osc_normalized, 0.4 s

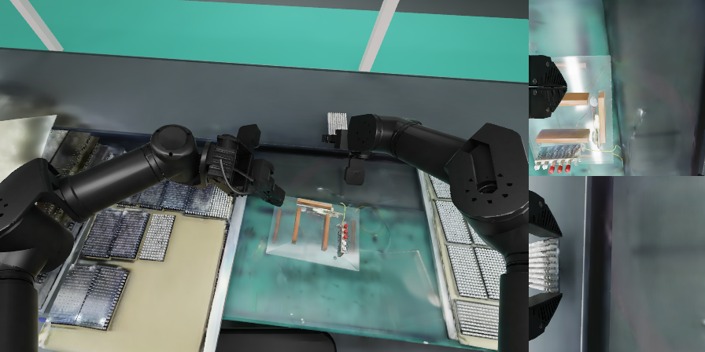R 717 -252 38, 62 -7 -78, 7 100 -3, 68. L 455 -37 103, 1 -42 -91, -18 -90 41, 0. Camera 163 -4 740, 50 1 -87, 1 -100 0

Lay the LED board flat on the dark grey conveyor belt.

[0.050, -0.034, 0.033, 0.033, 0.014, 0.011, 0.13, 0.000, 0.000, 0.000, 0.000, 0.000, 0.000, 1.00]
